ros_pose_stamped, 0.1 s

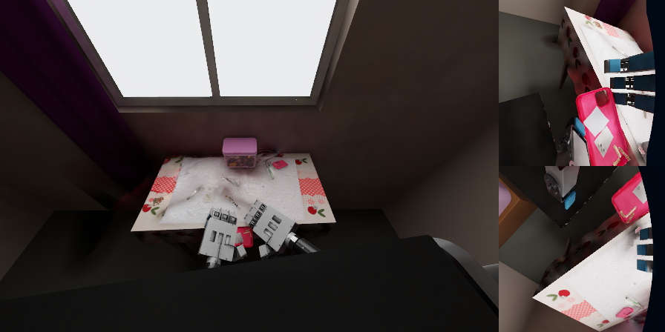R 331 -124 36, 0 -44 -90, -99 -9 5, 142, tips -103 -34 149, -166 -203 125, -134 -218 126, -104 -236 124. L 362 64 16, 14 37 -92, 95 21 23, 63, tips -101 51 143, -115 141 143, -85 152 141, -46 146 129. Base. Head -8 49. Camera 128 -9 707, 65 -9 -75, -14 -99 0
right_pose: {position: {x: 0.3308, y: -0.1239, z: 0.0361}, orientation: {x: 0.724, y: -0.651, z: 0.153, w: 0.170}}
right_gripper: {position: 0.1416}
right_thumb: {thumb_x: -0.1033, thumb_y: -0.0341, thumb_z: 0.1494}
right_index: {index_x: -0.1660, index_y: -0.2031, index_z: 0.1246}
right_middle: {middle_x: -0.1337, middle_y: -0.2176, middle_z: 0.1258}
right_ring: {ring_x: -0.1045, ring_y: -0.2355, ring_z: 0.1236}
left_pose: {position: {x: 0.3623, y: 0.0640, z: 0.0157}, orientation: {x: -0.598, y: -0.776, z: -0.192, w: 0.056}}
left_gripper: {position: 0.0629}
left_thumb: {thumb_x: -0.1013, thumb_y: 0.0507, thumb_z: 0.1431}
left_index: {index_x: -0.1155, index_y: 0.1412, index_z: 0.1433}
left_middle: {middle_x: -0.0847, middle_y: 0.1518, middle_z: 0.1408}
left_ring: {ring_x: -0.0460, ring_y: 0.1463, ring_z: 0.1293}
base: {forward: 0.0000, left: 0.0000, turn_left: 0.000}
head: {pan: -0.144, tilt: 0.849}

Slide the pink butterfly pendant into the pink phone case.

right_pose: {position: {x: 0.3251, y: -0.1186, z: 0.0360}, orientation: {x: 0.721, y: -0.654, z: 0.152, w: 0.171}}
right_gripper: {position: 0.1415}
right_thumb: {thumb_x: -0.1034, thumb_y: -0.0343, thumb_z: 0.1493}
right_index: {index_x: -0.1663, index_y: -0.2035, index_z: 0.1243}
right_middle: {middle_x: -0.1334, middle_y: -0.2171, middle_z: 0.1261}
right_ring: {ring_x: -0.1041, ring_y: -0.2349, ring_z: 0.1240}
left_pose: {position: {x: 0.3626, y: 0.0640, z: 0.0157}, orientation: {x: -0.598, y: -0.776, z: -0.192, w: 0.056}}
left_gripper: {position: 0.0602}
left_thumb: {thumb_x: -0.1014, thumb_y: 0.0507, thumb_z: 0.1431}
left_index: {index_x: -0.1157, index_y: 0.1415, index_z: 0.1433}
left_middle: {middle_x: -0.0849, middle_y: 0.1520, middle_z: 0.1408}
left_ring: {ring_x: -0.0456, ring_y: 0.1454, ring_z: 0.1289}
base: {forward: 0.0000, left: -0.0001, turn_left: 0.000}
